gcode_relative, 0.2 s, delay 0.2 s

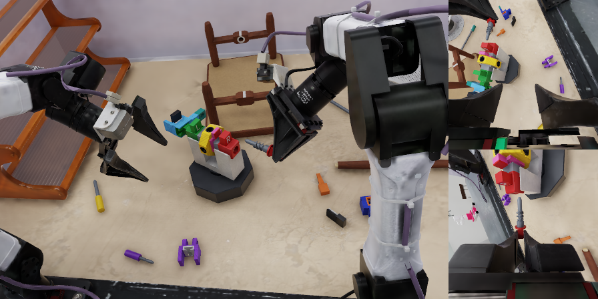R 254 -134 134, -24 72 -65, 65 -38 -66, 11. L 224 97 152, -12 -83 -55, -93 29 -23, 77. Camera -250 -196 701, 65 21 -73, 14 -98 -16

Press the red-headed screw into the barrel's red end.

T1 G91 G1 X-0.1 Y-0.4 Z-0.3 A0.0 B0.0 C0.0 S0.0
T2 G91 G1 X0.0 Y0.0 Z0.0 A0.0 B0.0 C0.0 S77.0
